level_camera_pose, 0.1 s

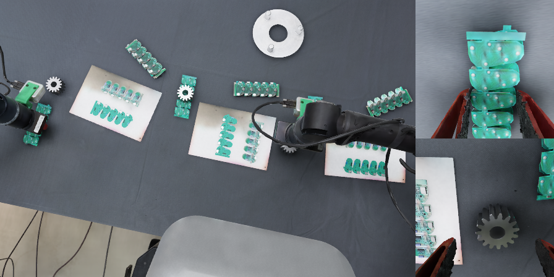R 204 865 121, 0 100 0, 98 0 -20, 62. L -441 906 175, -1 100 0, 95 1 -33, 37. Camera 919, 0 99 15, 100 0 0
R551716280500600500598500480062 L390727294499600500595501467037

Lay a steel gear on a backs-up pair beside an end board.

R551717280500600500598500480062 L390727294499600500595501467025
